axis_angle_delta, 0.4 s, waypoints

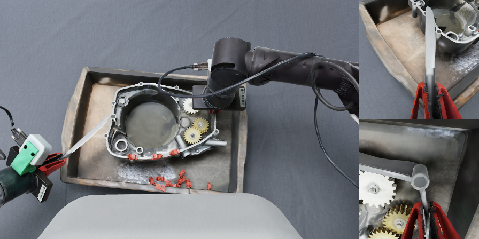R 441 -109 94, 0 0 -100, -2 -100 0, 5. L 331 217 124, 51 -56 -65, -70 -71 6, 11. Camera 147 7 885, 33 -5 -94, -3 -100 4

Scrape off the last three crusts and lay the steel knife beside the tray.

right position: 0.0 0.0 0.0; rotation: 0.87 -0.04 -0.49 0.1; gripper: 0.0
left position: 3.4 -9.4 0.9; rotation: -0.04 -0.11 -0.99 37.5; gripper: 0.0
